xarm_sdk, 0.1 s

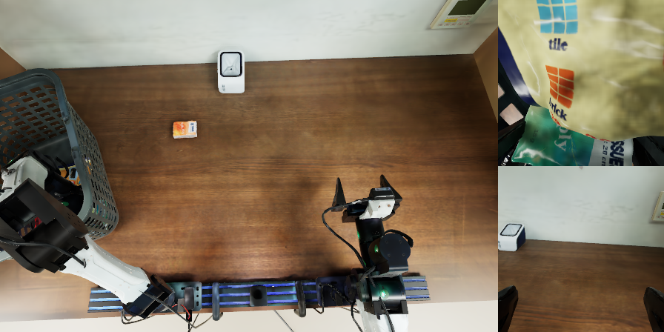R 244 -247 202, 100 0 -6, 0 -100 5, 95. L 219 430 53, -24 -30 -92, 94 18 -30, 75. Camera 34 17 895, 35 0 -94, -3 -100 -1
right.set_servo_cartesian([243.6, -246.7, 202.1, 139.1, -85.4, 40.8])
right.set_gripper_position(846)
left.set_servo_cartesian([219.3, 430.3, 53.4, -161.8, 13.5, 105.3])
left.set_gripper_position(662)

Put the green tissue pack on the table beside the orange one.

right.set_servo_cartesian([243.6, -246.7, 202.4, 138.8, -85.4, 41.2])
left.set_servo_cartesian([220.8, 432.0, 61.6, -162.1, 13.5, 105.2])
left.set_gripper_position(618)
